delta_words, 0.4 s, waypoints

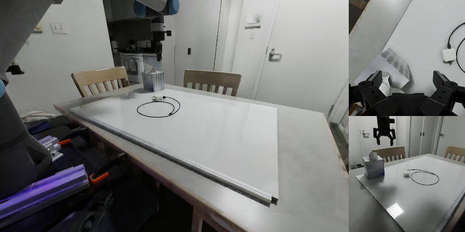R -95 75 977, 0 100 1, 0 1 -100, 85. Camera 296, 0 44 90, 100 1 0

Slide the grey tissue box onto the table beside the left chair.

R right 10 down 42 away 69 tipaway 0
